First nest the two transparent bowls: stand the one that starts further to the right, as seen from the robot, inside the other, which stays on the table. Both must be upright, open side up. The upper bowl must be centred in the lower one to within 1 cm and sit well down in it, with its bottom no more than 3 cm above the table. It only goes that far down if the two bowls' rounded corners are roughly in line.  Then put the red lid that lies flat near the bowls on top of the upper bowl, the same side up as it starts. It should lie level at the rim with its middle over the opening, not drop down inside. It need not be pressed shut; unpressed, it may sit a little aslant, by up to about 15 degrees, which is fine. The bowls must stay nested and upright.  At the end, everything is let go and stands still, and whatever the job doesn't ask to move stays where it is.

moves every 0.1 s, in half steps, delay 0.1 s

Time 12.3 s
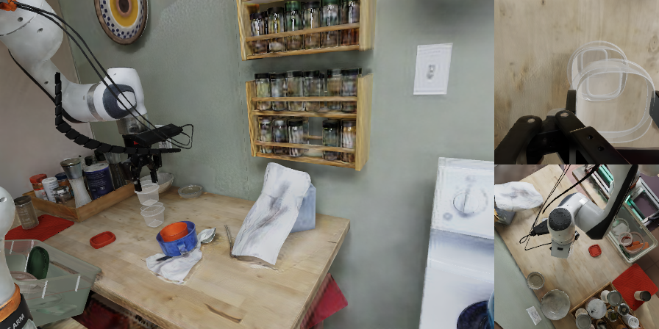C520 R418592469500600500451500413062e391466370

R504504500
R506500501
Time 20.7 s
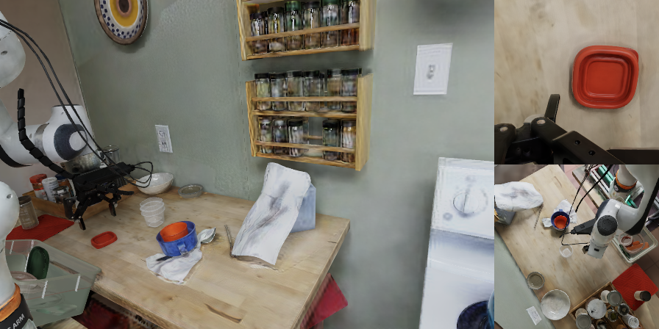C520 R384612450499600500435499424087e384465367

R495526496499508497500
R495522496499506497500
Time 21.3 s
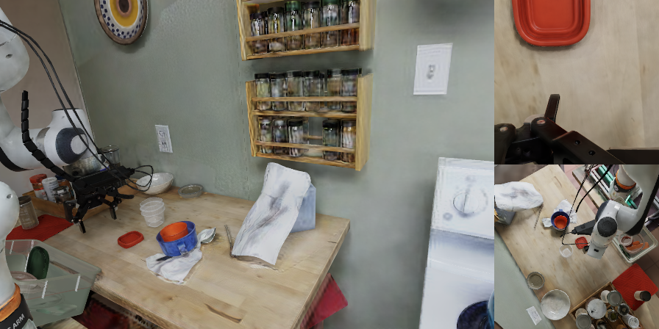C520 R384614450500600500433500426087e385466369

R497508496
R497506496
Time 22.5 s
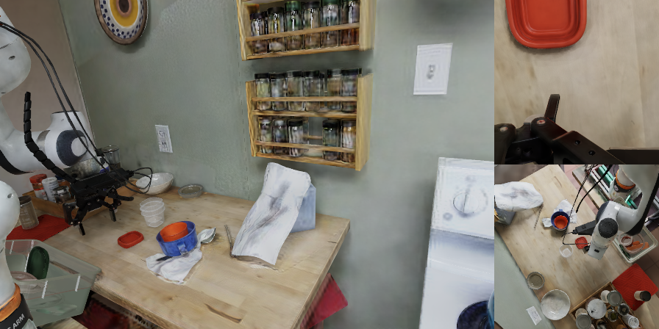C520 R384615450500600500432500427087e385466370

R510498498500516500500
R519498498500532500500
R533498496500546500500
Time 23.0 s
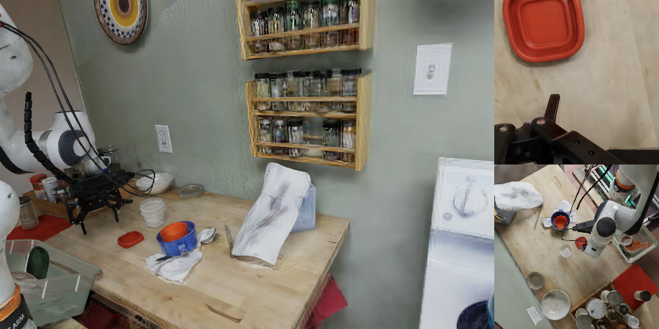C520 R386616450500600500422500438087e386466370

R554496493500558500500
R553496492500558500500
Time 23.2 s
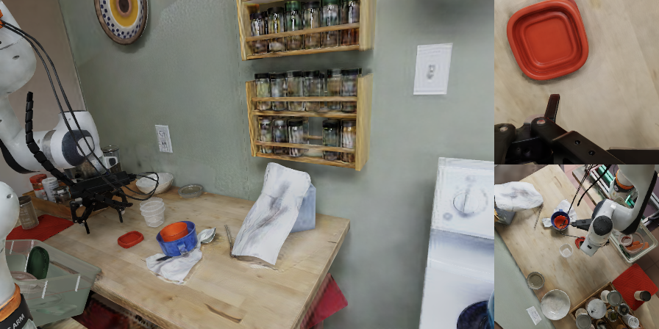C520 R390616449500600500414500449087e386466370

R550496493500558500500
R543496494500558500500
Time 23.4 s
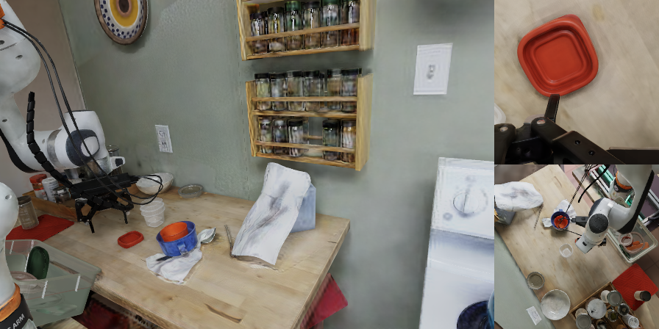C520 R394616449500600500407500462087e387466370

R538496494500560500500
R531496495500560500500
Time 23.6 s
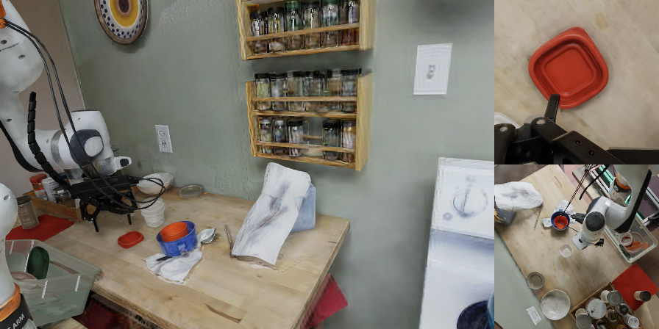C520 R397616449500600500403500476087e388466370

R529496496500558500500
R525496494500558500500
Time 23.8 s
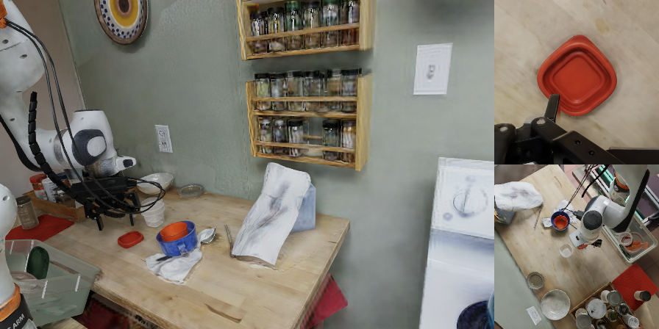C520 R399616449500600500400500491087e388466370

R524496496500558500500
R521496497500558500500
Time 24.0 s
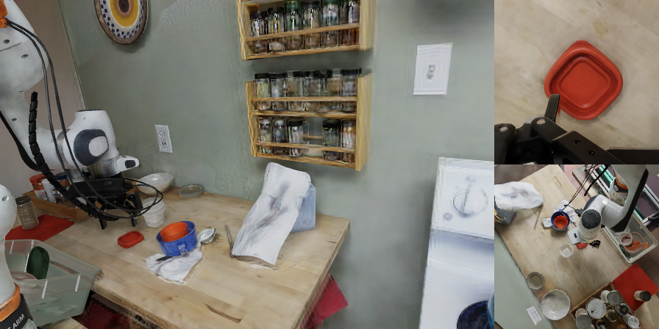C520 R401616448500600500400500505087e388466370

R520496496500558500500
R517496497499560502500
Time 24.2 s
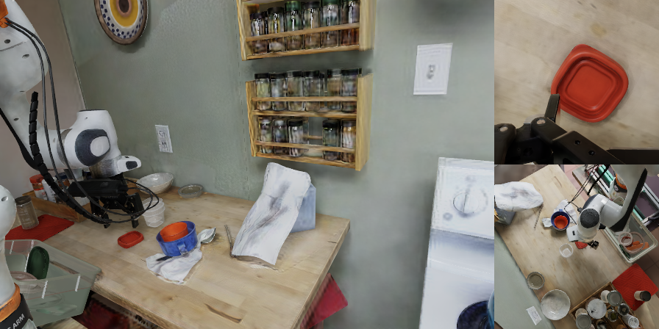C520 R402616448500600500402500519087e389466370

R515496496499560502500
R515496496499560502500
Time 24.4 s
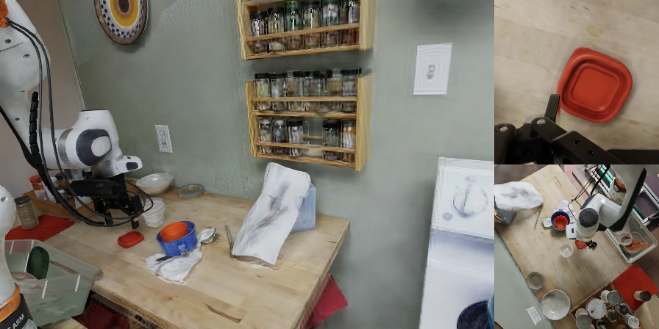C520 R403616448501600500406500533087e389466370

R514496498499560502500
R515496496499548502500
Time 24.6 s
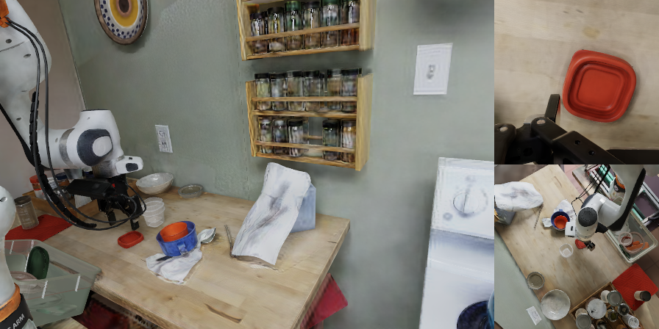C520 R404616448501600500411500546087e389466370

R517496497499536502500
R514496498499522502500
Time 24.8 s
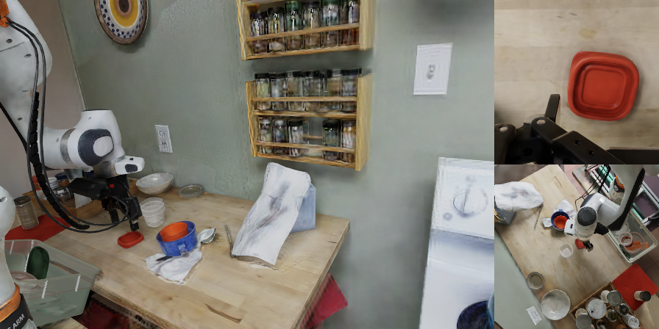C520 R405616448501600500418500558087e389466370

R510496498499512502500
R505496498499508502500
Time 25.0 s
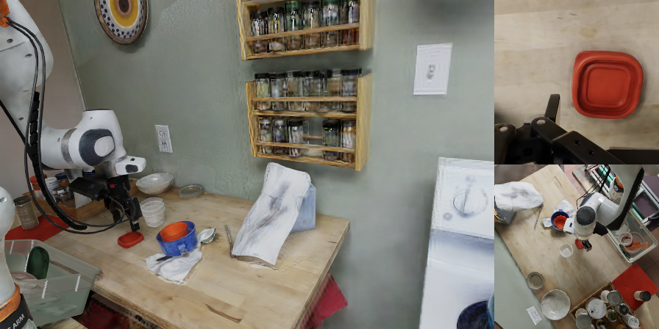C520 R406616448501600500420500560087e390466370

R503496499
R503496499
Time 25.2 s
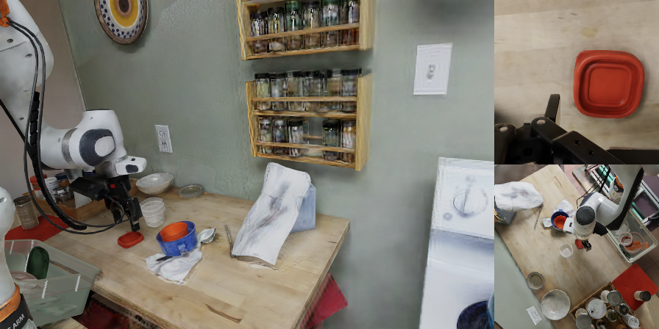C520 R406616448501600500421500561087e390466370

R503496499
R503496499
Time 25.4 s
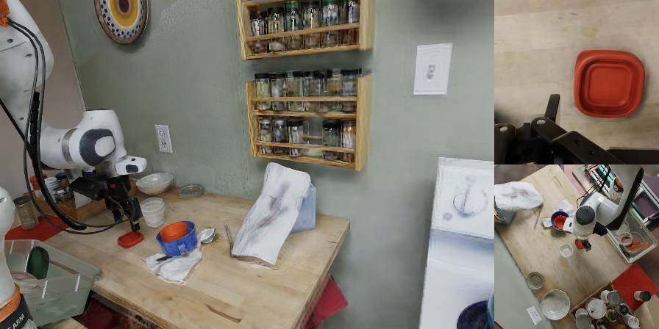C520 R406616448501600500421500562087e390466370

hold
R496498500
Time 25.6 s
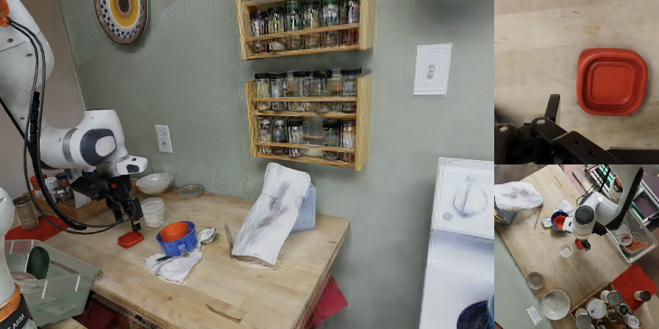C520 R407615448501600501422500562087e390466370

R494498499
R494498499
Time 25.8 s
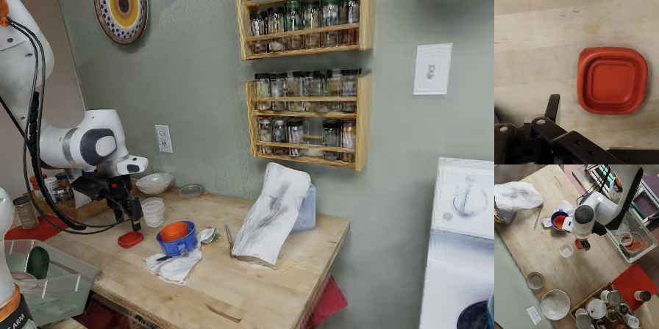C520 R407615448500600501422500563087e390466370

R496498498
hold
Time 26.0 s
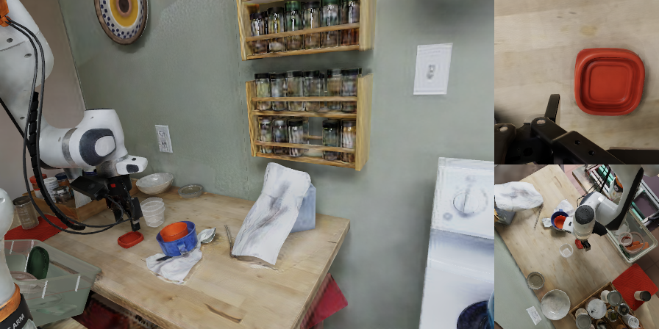C520 R406615448500600501422500563087e390466370

hold
hold
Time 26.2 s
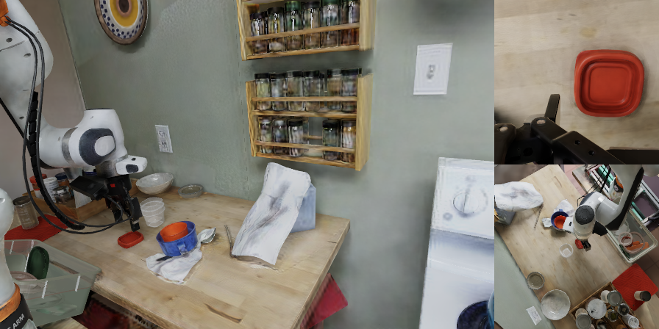C520 R406615448500600500422500563087e390466369

hold
hold
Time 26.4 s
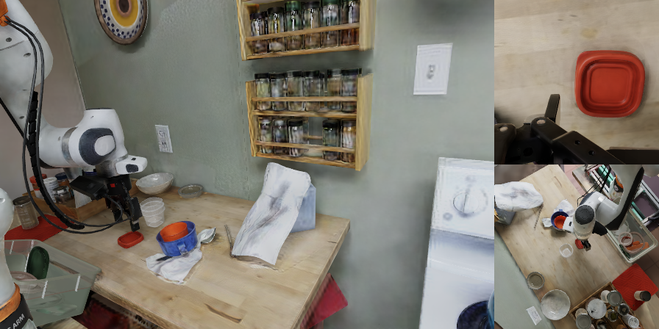C520 R406615447500600500422500563087e389466369

hold
R499516502
R497534501
R497546501500502500500
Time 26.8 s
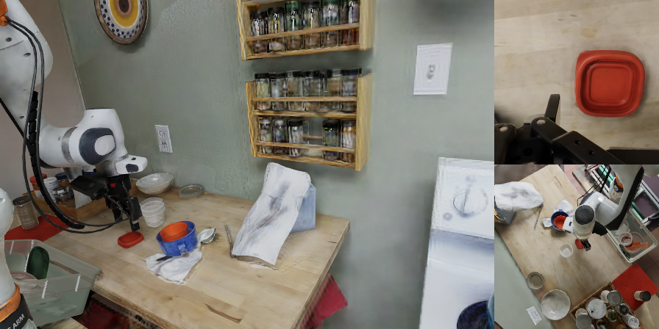C520 R406615447500600500422500563087e390466369

R496558503
R498556508
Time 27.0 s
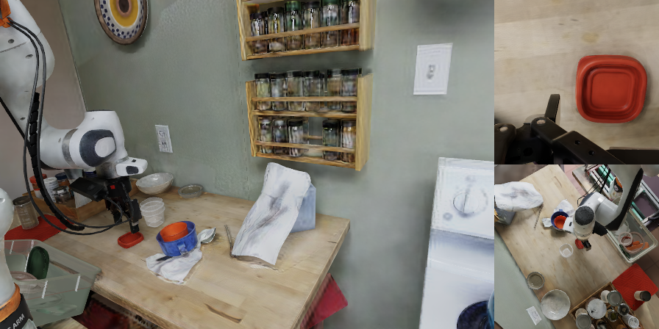C520 R406617447500600499422500563087e390466371

R500552509
R502542510
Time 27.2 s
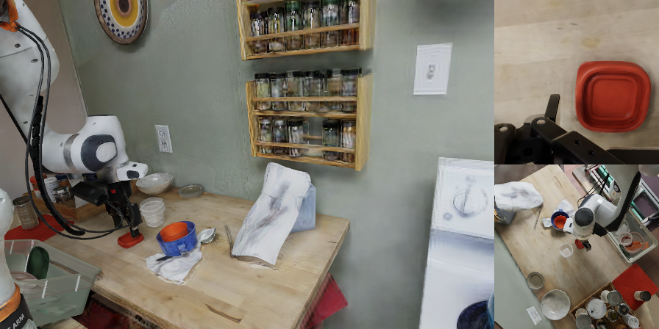C520 R405620446499600498422500563087e391467374

R503534512
R505526513
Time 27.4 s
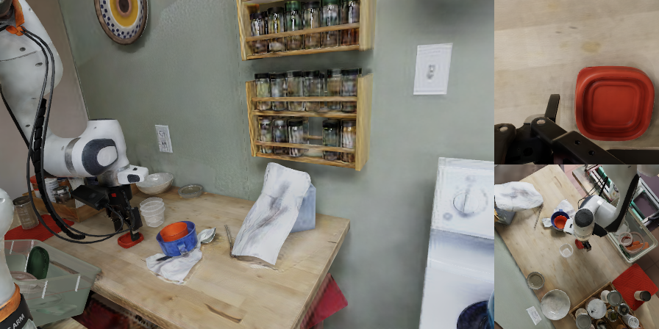C520 R405622446499600498422500563087e392468376

R505524513
R506520512
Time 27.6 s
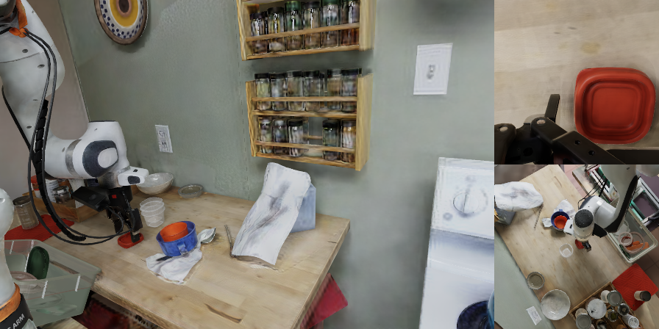C520 R405623446498600498422500563087e392468377

R506518512
R506516512504502497460
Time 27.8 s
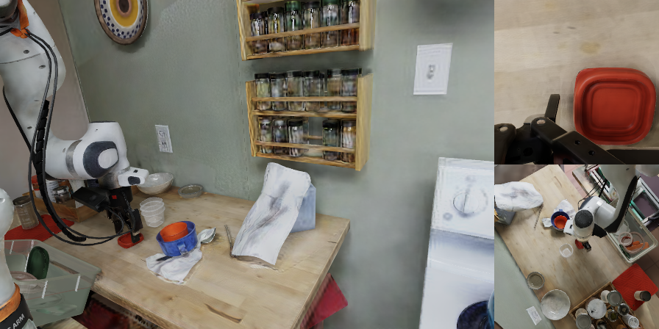C520 R405624446498600498422500563087e392468377

R506514512504502497460
R506514510504502497460
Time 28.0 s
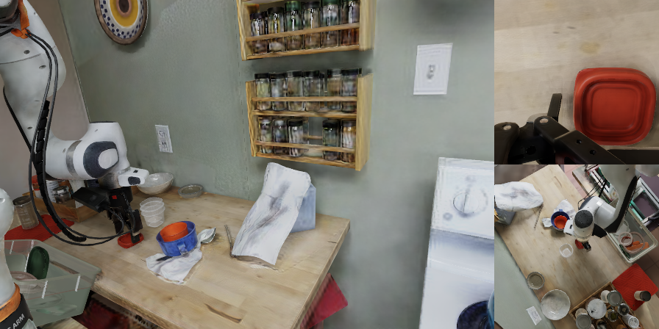C520 R405624447499600498422500563079e392469377

R505514507504500497460
R505508504502500496460e503504508
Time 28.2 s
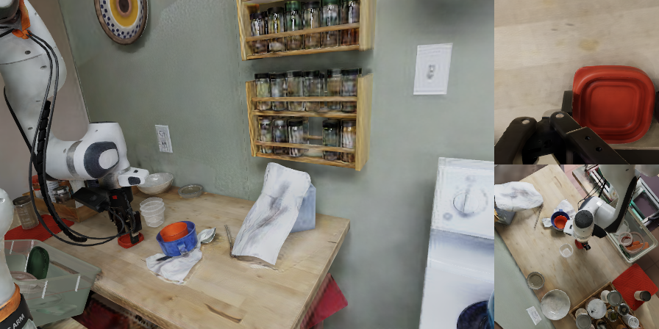C520 R405624447499600499423500563067e392469378

R505508503501500498460
R504508502501502498460
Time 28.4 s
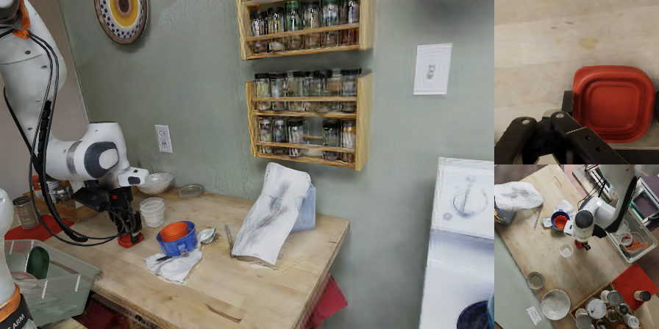C520 R405624447499600499422500563067e392469378

R504508502
R504508502
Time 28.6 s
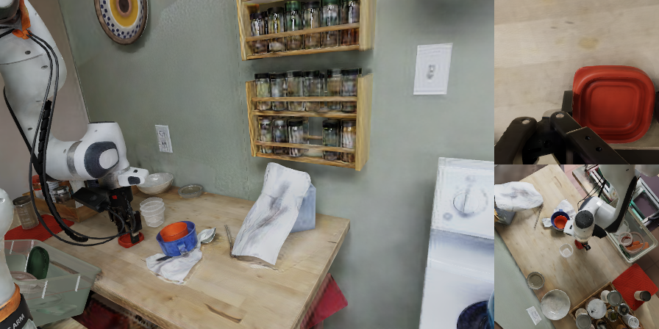C520 R405624447500600499422500563067e392469378

R504508502
R504508502
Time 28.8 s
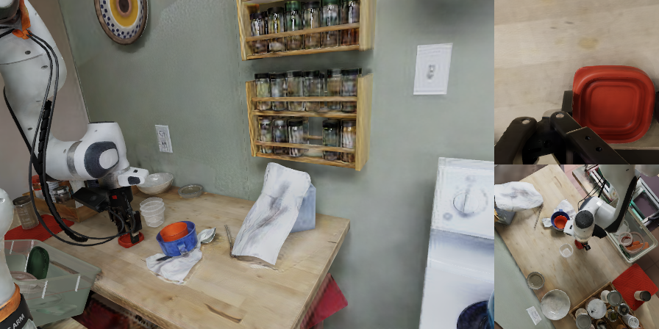C520 R405624447500600499423500563067e392469378

R504484500
R503462499
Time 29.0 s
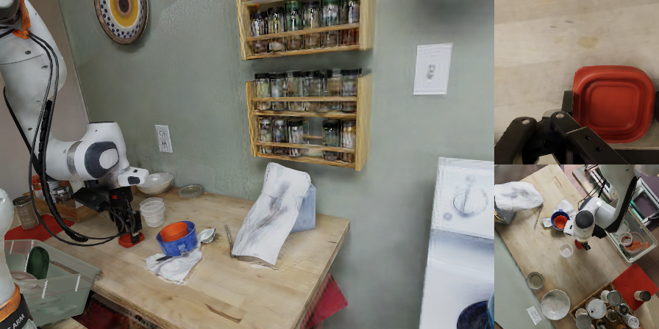C520 R405624447500600500423500564067e393469378

R503418499500496500490
R499376497500492500490
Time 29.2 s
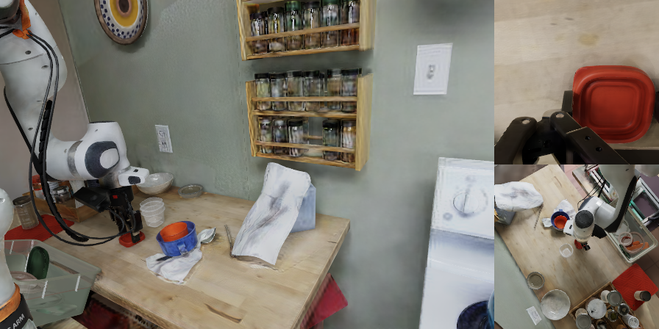C520 R406623448500600500423500564067e392468377

R503344504499486502490
R506326510499484502490
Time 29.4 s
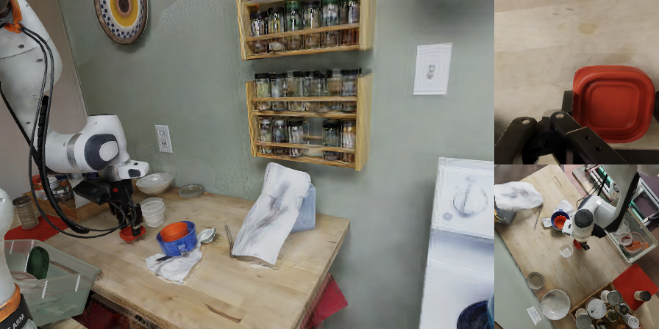C520 R407617449501600500422501563067e391467372

R514356527501482503490
R521394543500484504490
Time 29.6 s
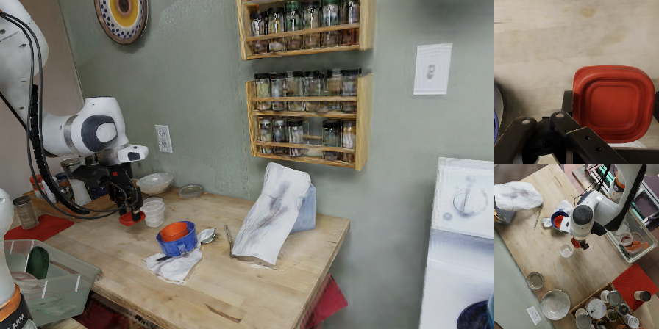C520 R409605452502600500420502560067e388465365

R526432552497484505490
R531468561495484506490
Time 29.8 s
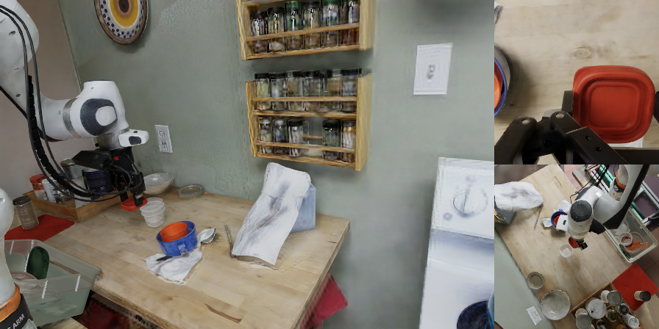C520 R411597456503600502418501558067e387464361

R532488564494482508490
R523498553492484507490
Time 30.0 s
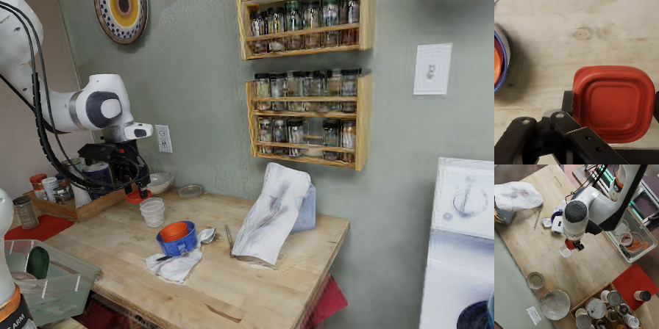C520 R415594461503600503416501555067e388465364

R519510544493484505490
R513514537493482505490
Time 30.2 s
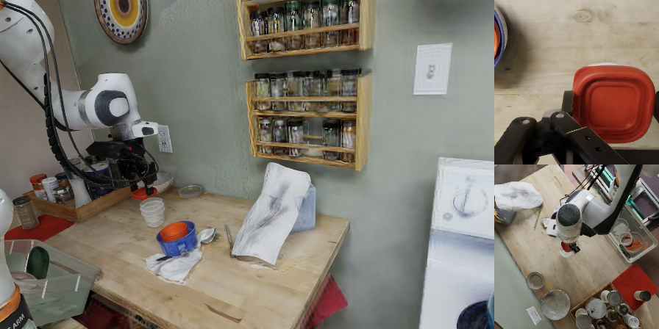C520 R417595465502600502415501553067e390466368

R508512526494484504490
R505512518496484505490
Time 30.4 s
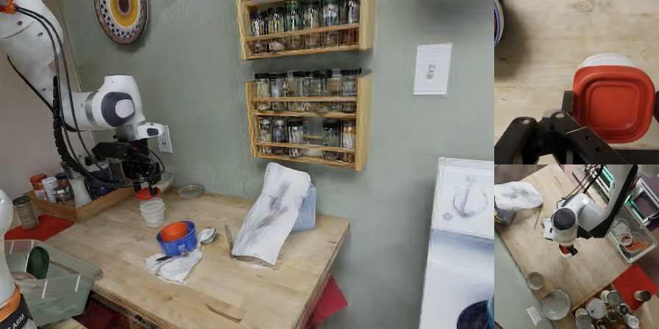C520 R418597467502600502414501551067e391466371

R503510512496484503490
R500506509496486503490
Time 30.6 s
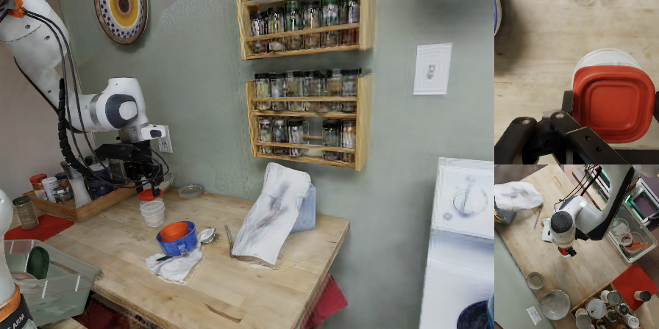C520 R419599469501600501413501549067e392467373

R499506506499488502490
R499506506499490502490
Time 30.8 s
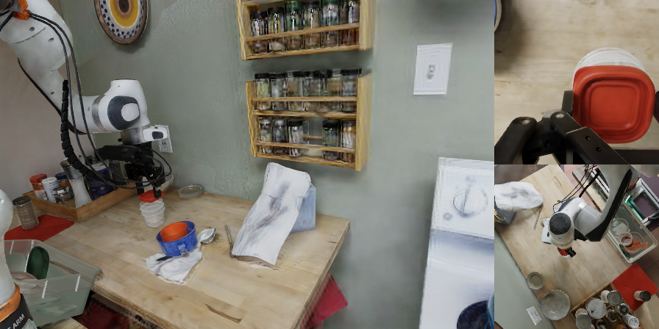C520 R419600469501600500412501548067e393468375

R497502505499492502490
R497504505499492502490
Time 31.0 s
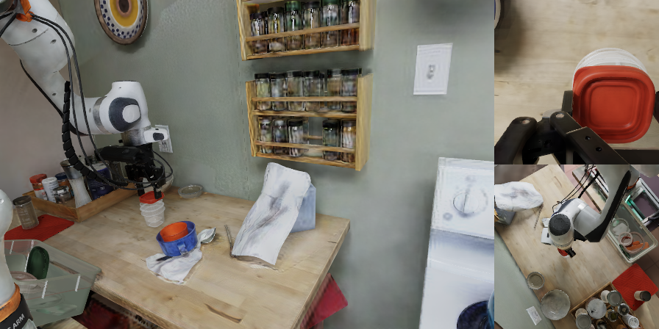C520 R419601469501600500412501547067e393468376

R499506506502492501490
R497504505502492501490
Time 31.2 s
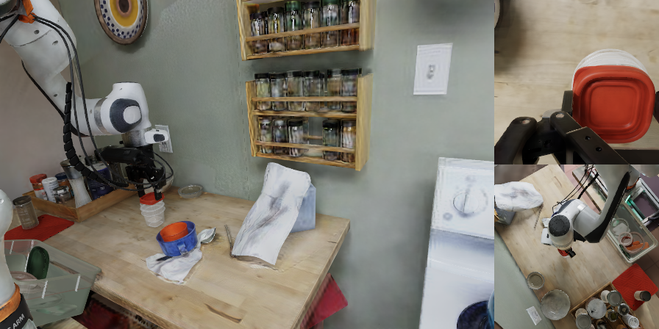C520 R419602469500600499412501547067e394468377

R498500504502494501490
R497494501502494501490
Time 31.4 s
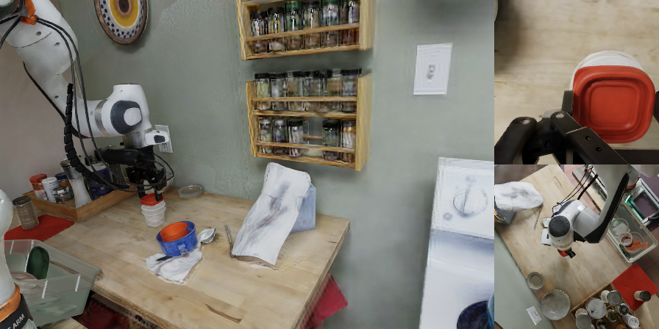C520 R419603470501600499411501546067e394469377

R497492501501494503490
R497492501501494503490
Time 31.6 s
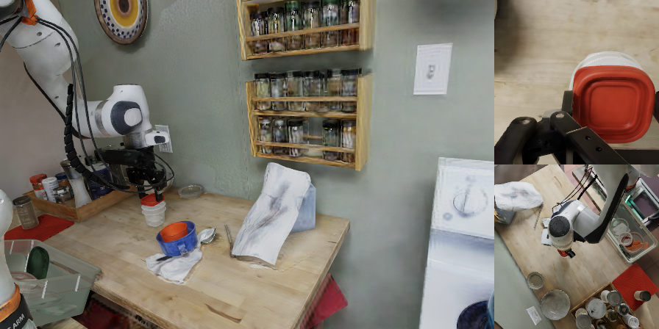C520 R419603470501600500411501546067e394469378

R497492501501494503490
R496492500
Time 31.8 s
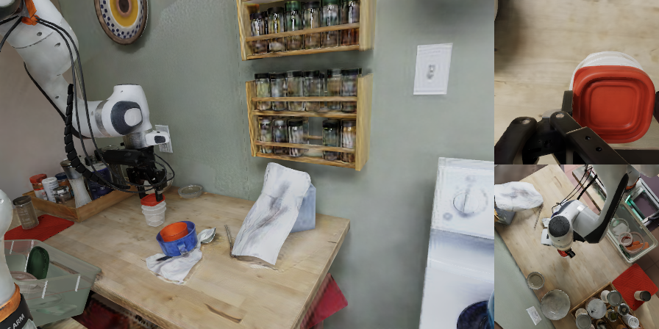C520 R419603470501600500411501546067e394469378

R495492502
R493492501
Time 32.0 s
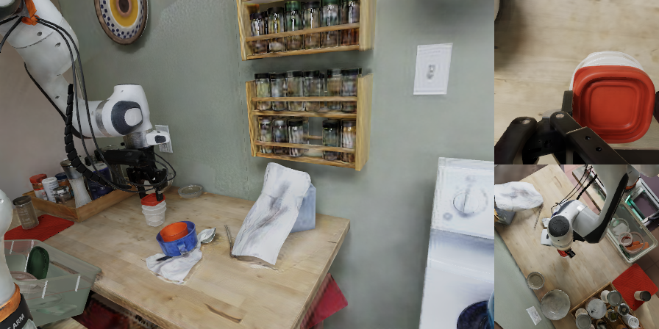C520 R420603470501600500410501544067e394469378

R494494499
R495494497
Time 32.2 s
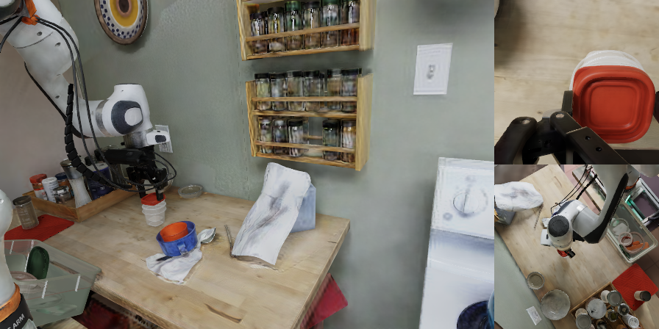C520 R419603470500600500410500544067e394469378

R495496497
R495496496
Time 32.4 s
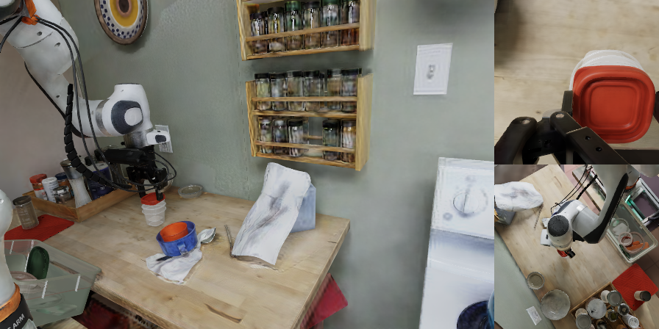C520 R419603470500600500410500544067e394469378

R495496496
R496498494
